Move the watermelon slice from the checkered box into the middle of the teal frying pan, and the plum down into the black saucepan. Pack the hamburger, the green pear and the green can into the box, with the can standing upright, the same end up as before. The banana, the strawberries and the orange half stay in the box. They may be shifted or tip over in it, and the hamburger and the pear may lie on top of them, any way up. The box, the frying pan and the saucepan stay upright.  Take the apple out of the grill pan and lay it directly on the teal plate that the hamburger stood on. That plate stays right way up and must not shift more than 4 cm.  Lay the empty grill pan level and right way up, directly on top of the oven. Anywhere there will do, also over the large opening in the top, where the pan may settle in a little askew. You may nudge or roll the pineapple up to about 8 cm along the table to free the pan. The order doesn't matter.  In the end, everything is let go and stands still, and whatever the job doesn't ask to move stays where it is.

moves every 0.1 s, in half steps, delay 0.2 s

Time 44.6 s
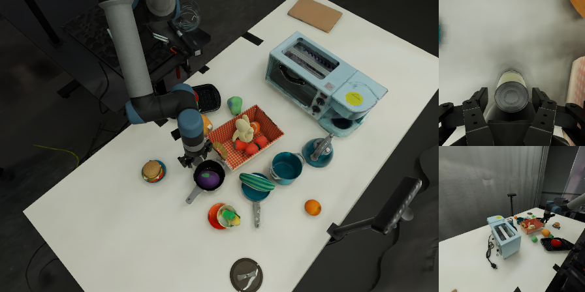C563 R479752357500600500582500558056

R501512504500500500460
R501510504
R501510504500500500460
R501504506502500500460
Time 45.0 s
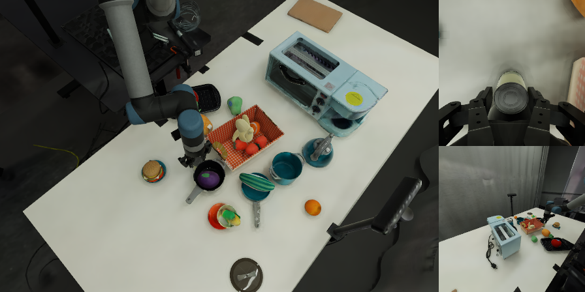C563 R479752357500600500582500558039

R500498510502500500461
R500498508502500500461
R500498508
R501498506
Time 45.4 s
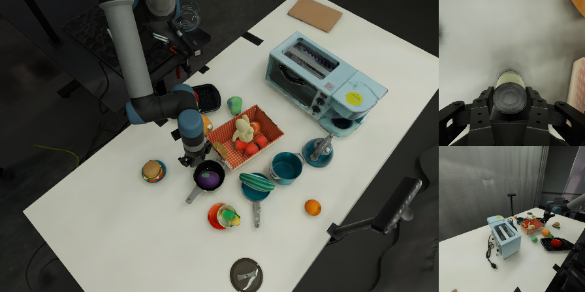C563 R479752357500600500582500558039

R501498506
R501498504
R501486504
R501474504
R502462502
R500454500
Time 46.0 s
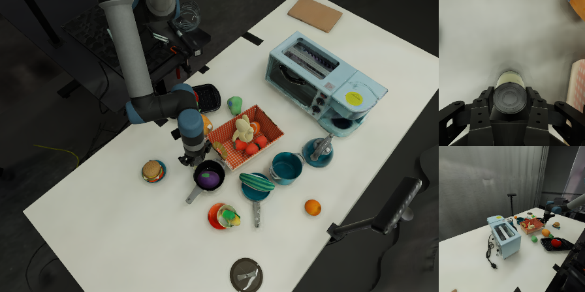C563 R479752358500600501582500558039

R500450498
R501446496
R501444494
R501448494
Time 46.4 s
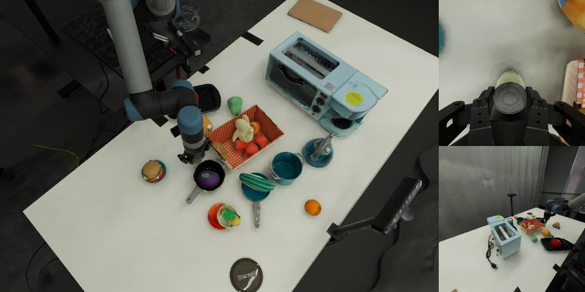C563 R478747359499600502582500558039

R502448492
R502446492
R502444492
R502442492
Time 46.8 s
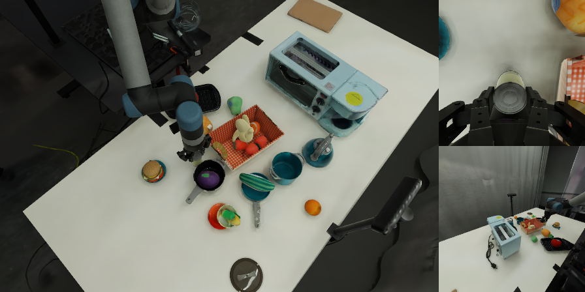C563 R478741359499600502582499558039

R502442492
R502442492
R502442492
R502446492
